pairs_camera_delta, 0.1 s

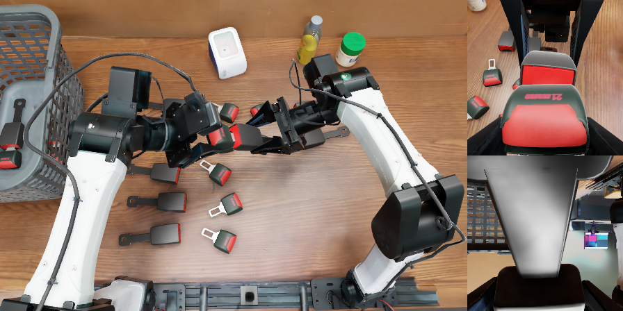R 40 -36 705, -89 35 28, 25 91 -34, 54. L -42 -34 650, 74 1 67, 28 91 -32, 51. Camera 888, 1 -35 -94

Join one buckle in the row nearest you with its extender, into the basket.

R: position x=+0 y=+0 z=+5 rotation rx=-1.1 ry=+0.8 rz=+0.7 grip=+14 | L: position x=+4 y=-5 z=-32 rotation rx=+4.7 ry=+5.2 rz=+1.0 grip=-21
